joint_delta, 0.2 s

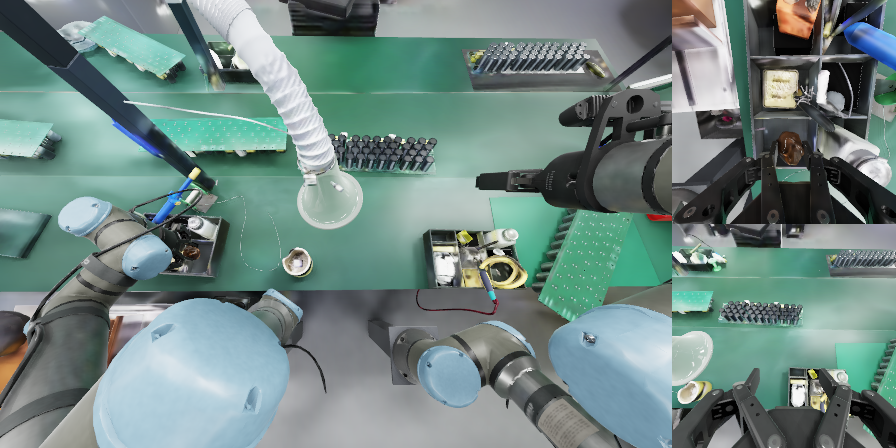R joints -72 -54 -111 -78 83 15, 374 -310 431, 50 1 -87, 1 -100 0, 88. L joints -34 -82 -132 -57 90 -31, 315 474 99, 0 0 -100, 100 -6 0, 41. Camera 163 10 789, 33 -1 -94, -1 -100 1

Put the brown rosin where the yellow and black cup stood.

L500462469568500500489
